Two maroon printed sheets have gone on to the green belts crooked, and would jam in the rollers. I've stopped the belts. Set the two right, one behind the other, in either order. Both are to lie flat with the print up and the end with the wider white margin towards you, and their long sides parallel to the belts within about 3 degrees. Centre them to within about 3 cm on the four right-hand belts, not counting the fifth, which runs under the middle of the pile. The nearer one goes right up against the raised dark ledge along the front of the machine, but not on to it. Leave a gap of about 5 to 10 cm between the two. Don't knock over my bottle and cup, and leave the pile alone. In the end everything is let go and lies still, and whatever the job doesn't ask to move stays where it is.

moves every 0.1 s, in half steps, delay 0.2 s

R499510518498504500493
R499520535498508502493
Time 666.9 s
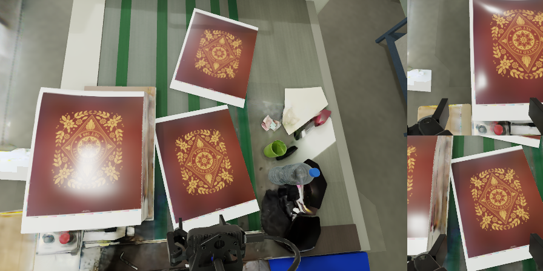C573 R519625230496588548600502506088 L387623223496586551600502504087

R499540573495518505487
R498552593493524505494
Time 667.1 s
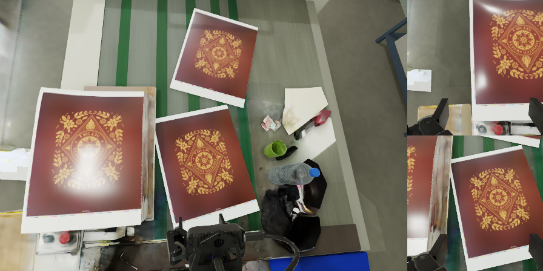C573 R519627233496588547600502504081 L387623223496586551600502504087

R496568618487534508488
R497572626487540508493
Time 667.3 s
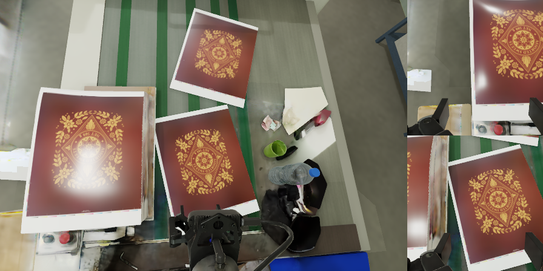C573 R519631241498589546600504497074 L387623223496586551600502504087

R497576628483548511486
R497580626483550511493
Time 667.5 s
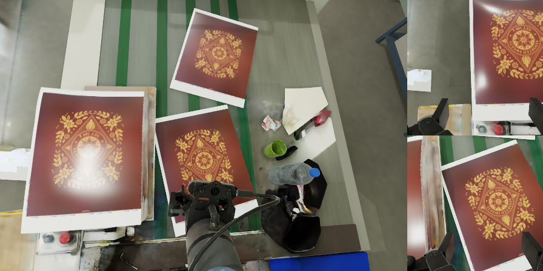C573 R518638252501591542599506485068 L387623223496586551600502504087

R496578620482554513487
R496582620484554513494
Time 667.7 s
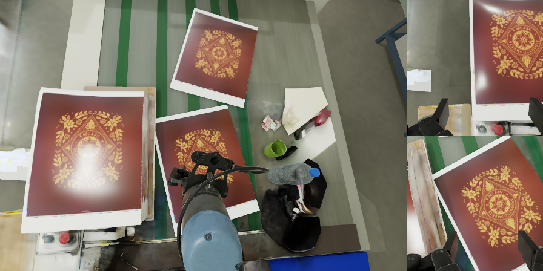C573 R518645263504593536595508470061 L387623223496586551600502504087

R495582616482556513488
R497588614482556513493
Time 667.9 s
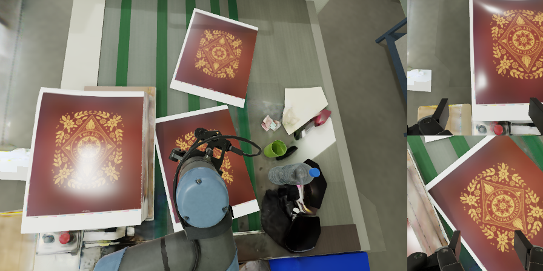C573 R517652274506595530588509453054 L387623223496586551600502504087

R497590612480556513487
R496594610482554513493
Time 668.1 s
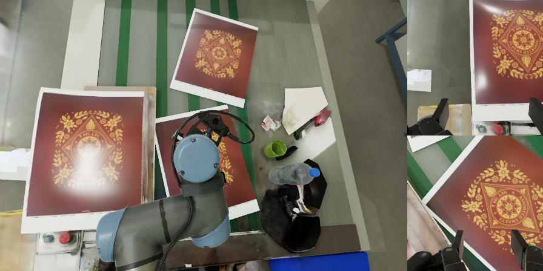C573 R517660284507597524578510438048 L387623223496586551600502504087

R496600606481552511492
R496602606483552511500
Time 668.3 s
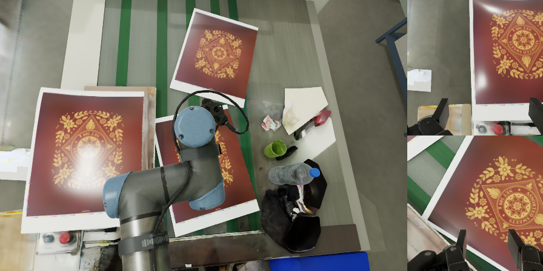C573 R516668294506598517566508425041 L387623223496586551600502504087

R497610604483548511500
R497614602483546511500
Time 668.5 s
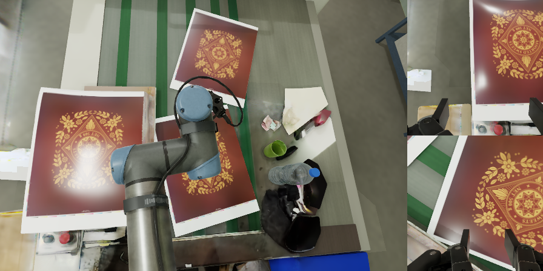C573 R516678304505599510553506415040 L387623223496586551600502504087

R498614591487538510500
R497610585489532508500
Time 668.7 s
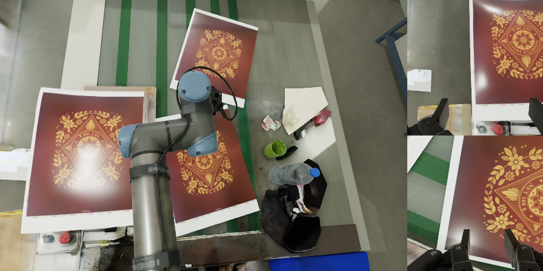C573 R516688313503600505540503408040 L387623223496586551600502504087

R498596567495518505500
R499584557496508501500
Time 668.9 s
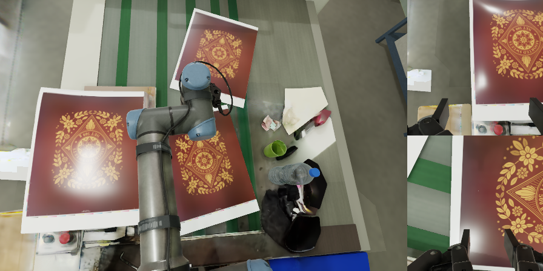C573 R515698321501600501530501404040 L387623223496586551600502504087

R499562535
R500544528
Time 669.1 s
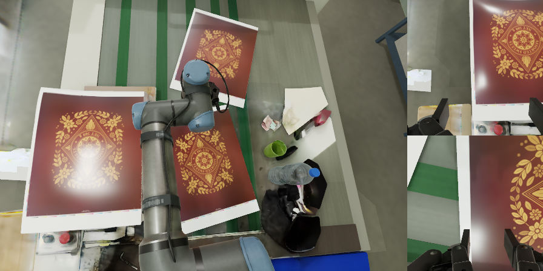C573 R515706326500600500526500404040 L387623223496586551600502504087

R500520512
R501508508
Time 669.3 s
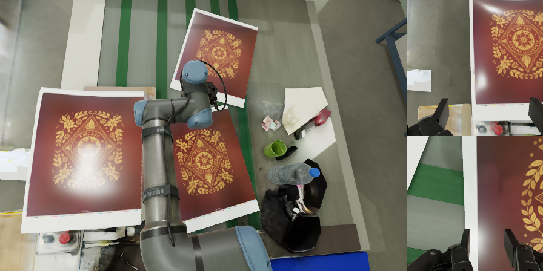C573 R515710329500600499526499404040 L387623223496586551600502504087

R500500502
hold
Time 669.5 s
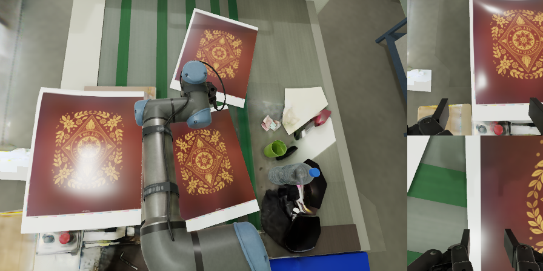C573 R515711329500600499526499404040 L387623223496586551600502504087

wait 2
R497516509
R494530515
R491548524
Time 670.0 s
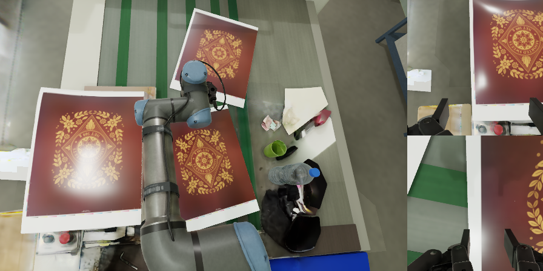C573 R515711330500600499526499404040 L387623223496586551600502504087

R489554524
R491556520502498502500
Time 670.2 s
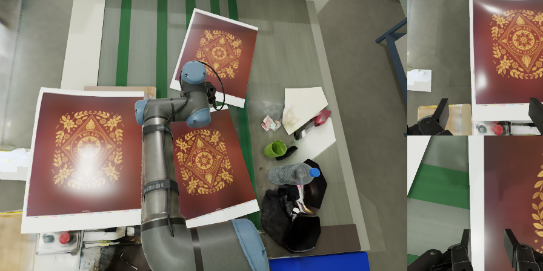C573 R514715332500600499526499403040 L387623223496586551600502504087

R492550513
R495542507
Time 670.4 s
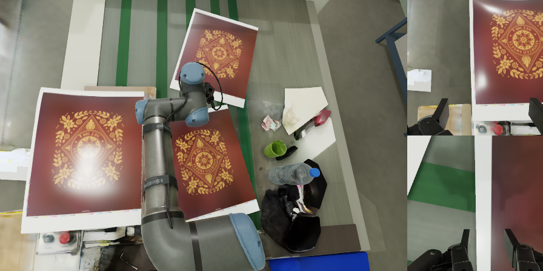C573 R513720334500600500526500403040 L387623223496586551600502504087

R499536504
R498526502500500500460
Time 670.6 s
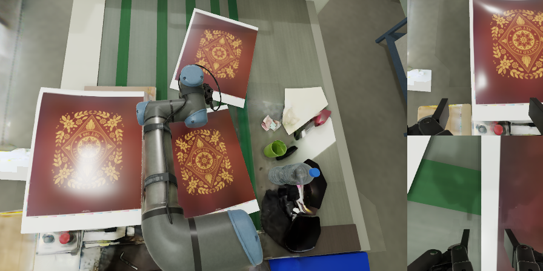C573 R513724335500600500527500404040 L387623223496586551600502504087

R498520500500500500460
R500510498500500500463
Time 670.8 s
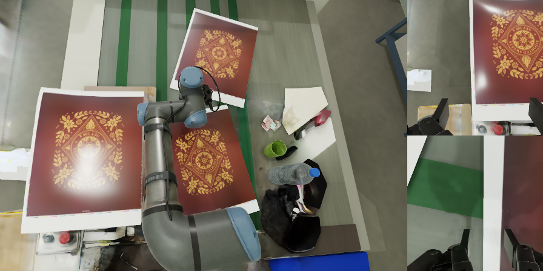C573 R513727335500600500527501404037 L387623223496586551600502504087

R500506498500500500480
R500502498500500500492
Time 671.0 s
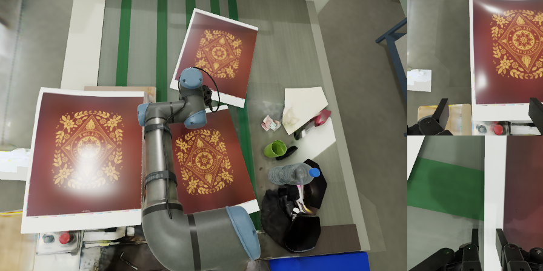C573 R513728335500600501527501404008 L387623223496586551600502504087

R498502498500500500492
R498500498500500500492
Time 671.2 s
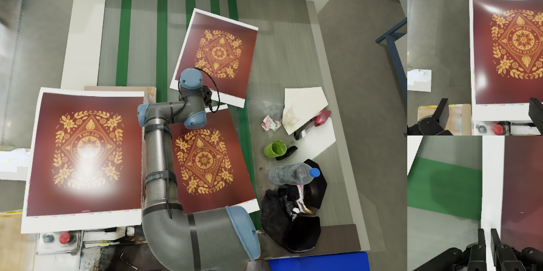C573 R513728335500600501527501404008 L387623223496586551600502504087

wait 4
R506496501500502500492
R512494500500504500492
R528492498500510500492
R538492496500514500492
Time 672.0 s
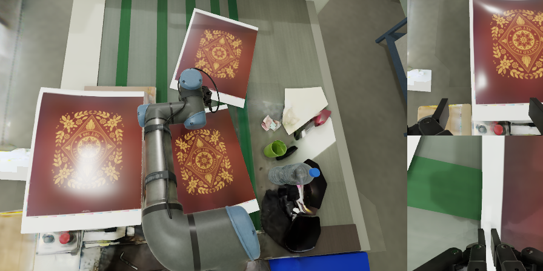C573 R513728335500600500526500403008 L387623223496586551600502504087

R547494493500516500492
R547496493500516500492
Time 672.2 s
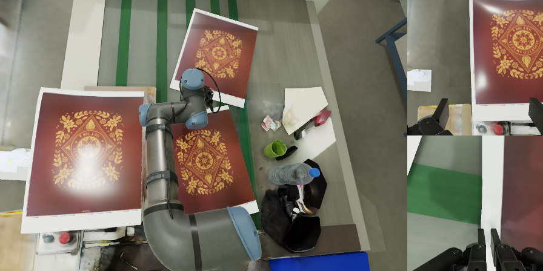C573 R516727335500600501522501402008 L387623223496586551600502504087

R549496489500516500492
R549496489500516500492
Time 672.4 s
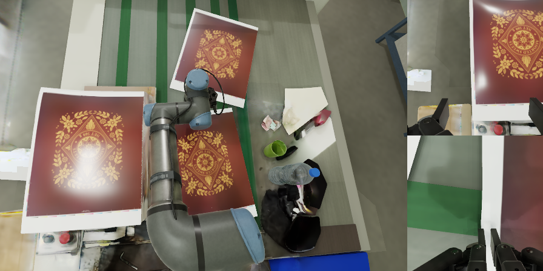C573 R520727334500600500517500402008 L387623223496586551600502504087

R544498485500514500492
R538500484500512500492
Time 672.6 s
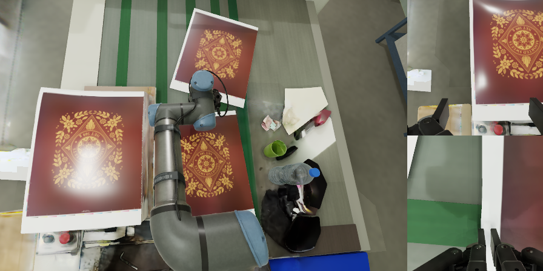C573 R524727333500600500512500401008 L387623223496586551600502504087

R528502484500510500492
R524502482500508500492
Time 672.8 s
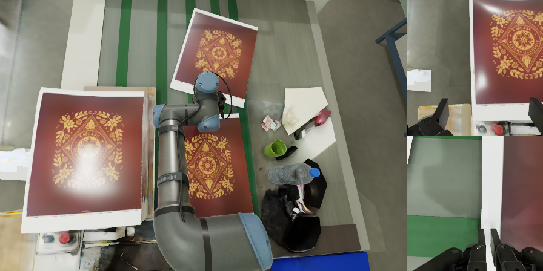C573 R528727331500600500508500400008 L387623223496586551600502504087

R514500486
R510500488
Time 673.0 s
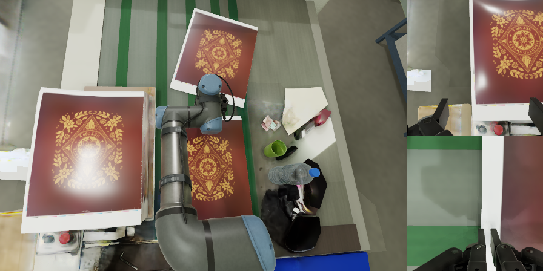C573 R530727330500600500506500400008 L387623223496586551600502504087

R505500495
R504500497
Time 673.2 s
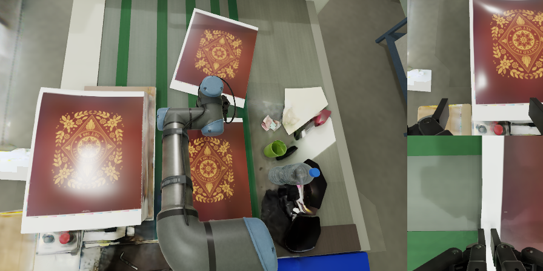C573 R530727329500600500505500400008 L387623223496586551600502504087

hold
hold
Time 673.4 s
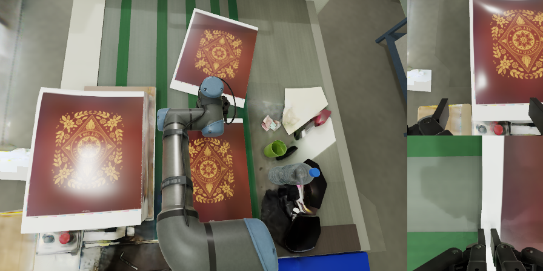C573 R531728328500600500505500400008 L387623223496586551600502504087

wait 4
R500498500500500500532
R500498500500500500532
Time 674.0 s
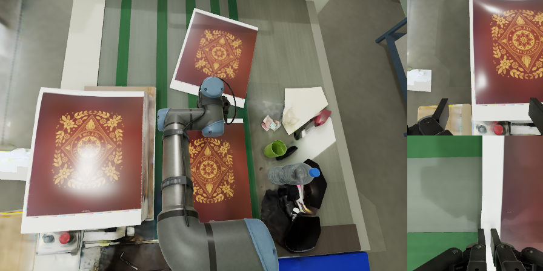C573 R531727328500600500505500400008 L387623223496586551600502504087

R500496500500500500532
R500494500500500500519
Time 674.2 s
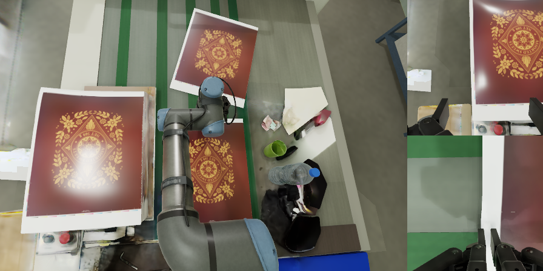C573 R531727328500600500505500400021 L387623223496586551600502504087

R501478506500500500505
R501462510
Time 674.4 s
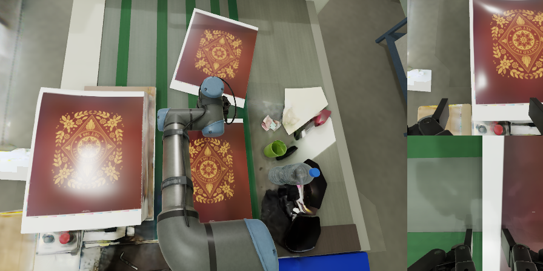C573 R531727328500600500505500400040 L387623223496586551600502504087

R502436540502510500500
R504420564506518499500
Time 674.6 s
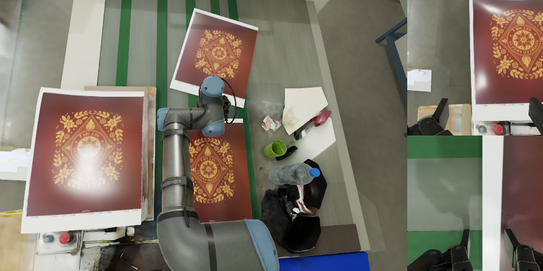C573 R531724329500600500505500400039 L387623223496586551600502504087

R507430600510530499500
R511456610510532499500
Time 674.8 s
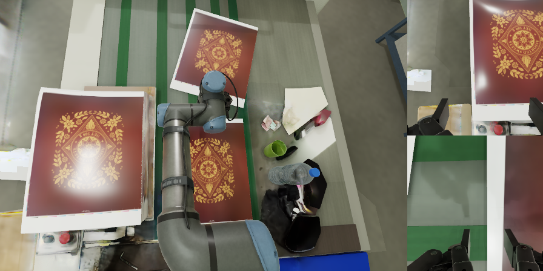C573 R531716335500600502500502400039 L387623223496586551600502504087

R510480608508530499500
R510492594506524499500
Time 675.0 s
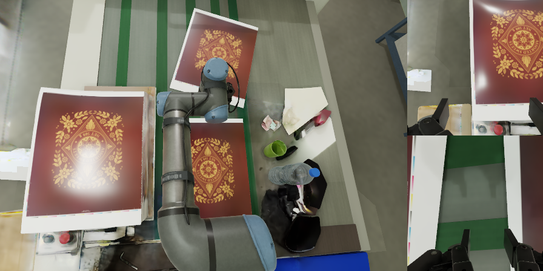C573 R532711344501600506490506401039 L387623223496586551600502504087

R508504564502514500500
R505506548502508500500
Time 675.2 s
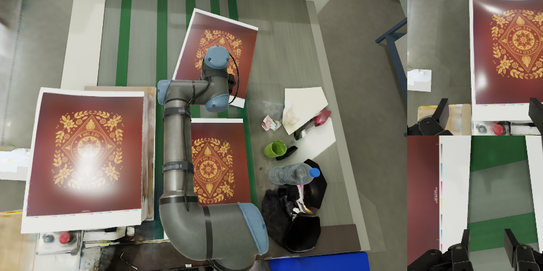C573 R533709353502600508482508402039 L387623223496586551600502504087

R503508520
R501510508
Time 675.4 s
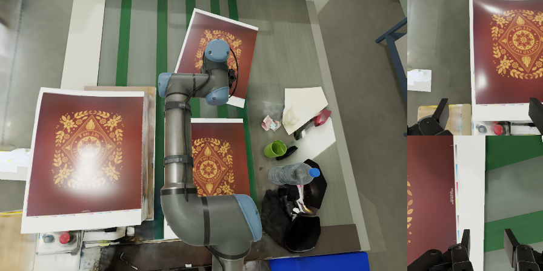C573 R534709357502600509480509403039 L387623223496586551600502504087

R500508498
R500506500
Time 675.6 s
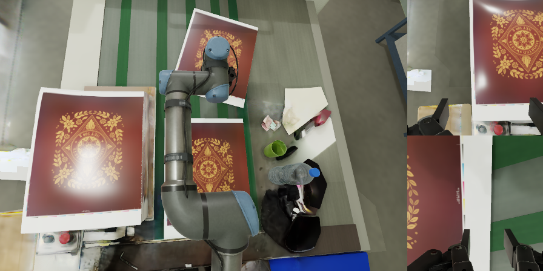C573 R534709359502600509479509403039 L387623223496586551600502504087

R500506500
R500506500
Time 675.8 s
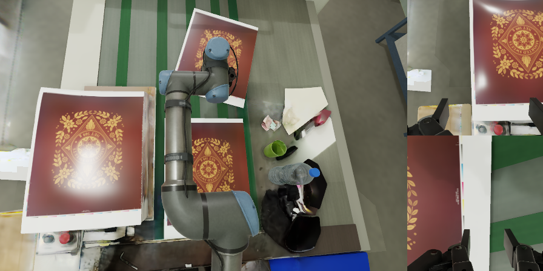C573 R534709359502600509479509403039 L387623223496586551600502504087

R500506500
R500506500
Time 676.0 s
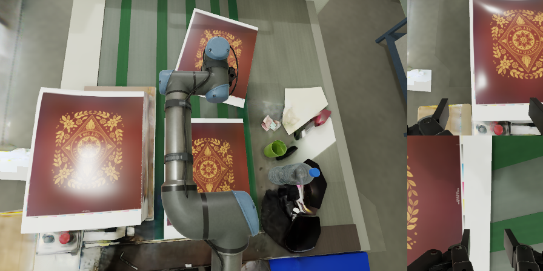C573 R534709359502600509479509403039 L387623223496586551600502504087

hold
hold
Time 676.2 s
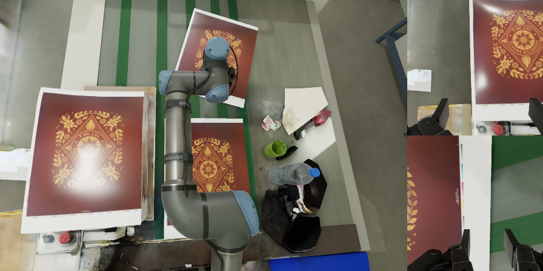C573 R534710359502600509479509403039 L387623223496586551600502504087

hold
R498516500498502500500
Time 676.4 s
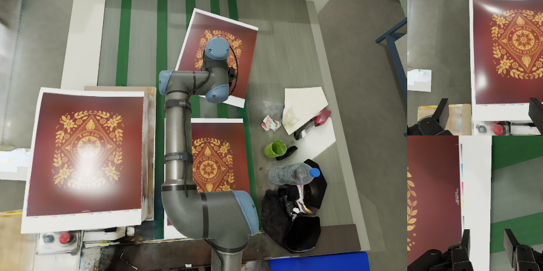C573 R534710359502600509479509403039 L387623223496586551600502504087

R498532498496502501500
R496552499492500503500
R496558499490500503500
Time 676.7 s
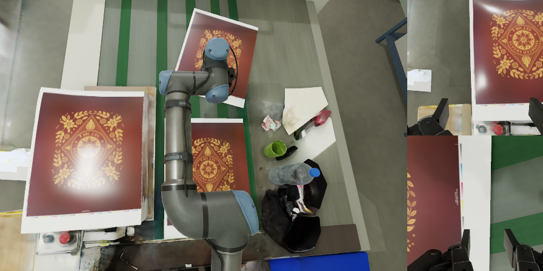C573 R534713359502600508478508403039 L387623223496586551600502504087

R496560501490500503500
R498554500494500501500
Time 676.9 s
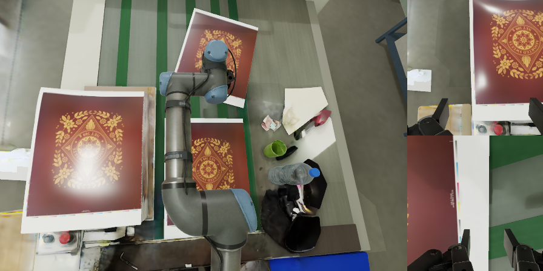C573 R533718359501600505478505403039 L387623223496586551600502504087

R498542500
R500534500
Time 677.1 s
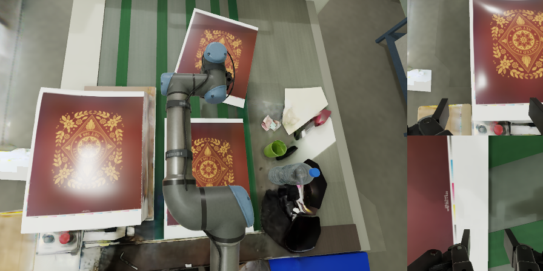C573 R533723359500600502478502403039 L387623223496586551600502504087

R500524500500500500461
R500518500500500500461
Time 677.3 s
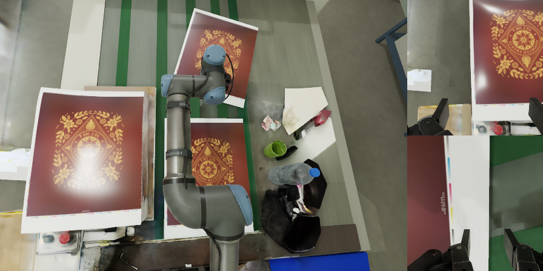C573 R533726359500600502478502402039 L387623223496586551600502504087

R500510500500500500463
R500506498500500500480
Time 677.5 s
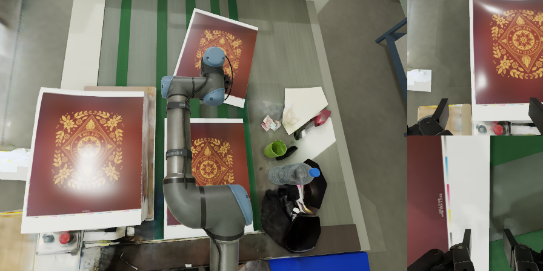C573 R533727359500600503478503402020 L387623223496586551600502504087

R500502500500500500492
R500500500500500500492
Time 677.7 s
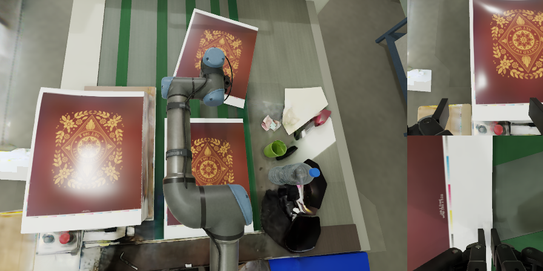C573 R533728359500600502478502402008 L387623223496586551600502504087

R500492502500500500492
hold
